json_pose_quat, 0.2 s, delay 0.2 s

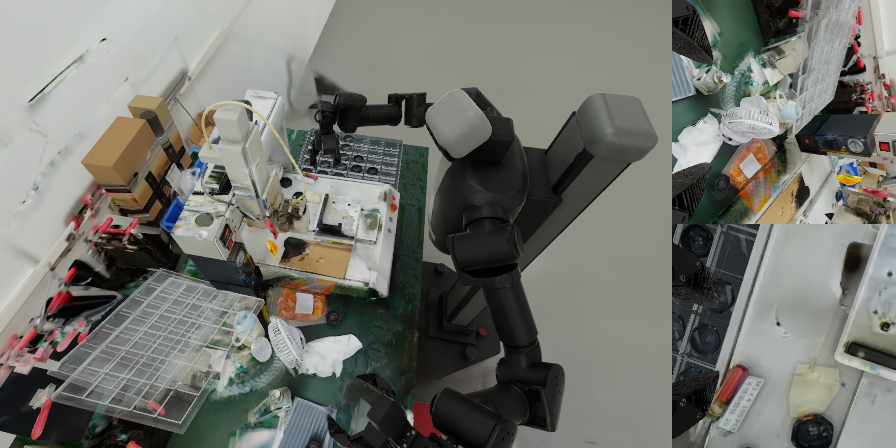R 483 -260 193, 3 6 -100, 94 33 5, 63. L 270 557 366, 71 -40 -58, -49 -87 -1, 92. Camera 259 670 1201, 11 -55 -83, -98 -19 0
{"right": {"position": [0.483, -0.260, 0.193], "rotation": [0.005, -0.579, -0.815, -0.031], "gripper": 0.063}, "left": {"position": [0.270, 0.557, 0.366], "rotation": [0.113, 0.861, -0.228, 0.441], "gripper": 0.092}}

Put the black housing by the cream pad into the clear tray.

{"right": {"position": [0.548, -0.160, 0.195], "rotation": [0.086, -0.640, -0.759, -0.085]}}
